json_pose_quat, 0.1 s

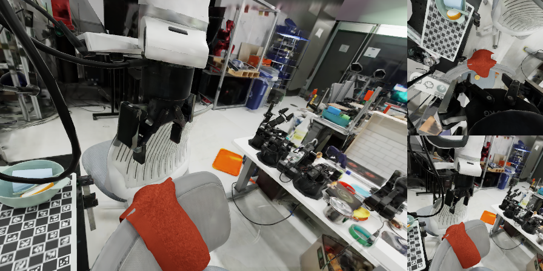R 473 -52 389, 0 0 -100, 88 47 0, 88. Camera 369 -312 594, 53 70 -48, 84 -49 22
{"arm": {"position": [0.473, -0.052, 0.389], "rotation": [0.002, 0.516, 0.857, 0.001], "gripper": 0.088}}

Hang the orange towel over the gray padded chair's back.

{"arm": {"position": [0.475, -0.051, 0.387], "rotation": [-0.001, 0.514, 0.858, 0.004]}}
